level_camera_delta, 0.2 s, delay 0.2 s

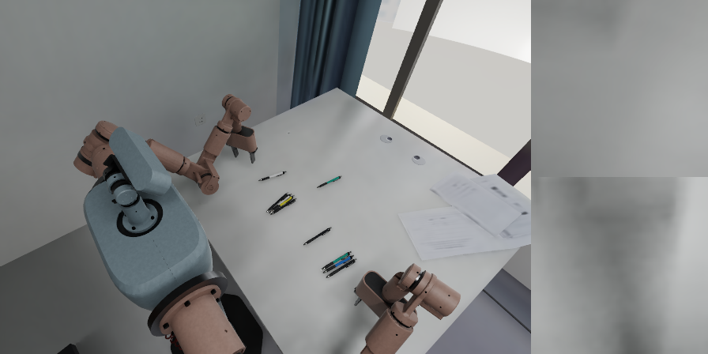R 324 955 242, 0 100 1, 62 1 -78, 82. L -96 944 908, 11 99 9, 88 -6 -47, 82. Camera 1038, 0 77 64, 100 0 0

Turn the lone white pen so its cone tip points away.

R500500500500500500499 L638491467522564487500
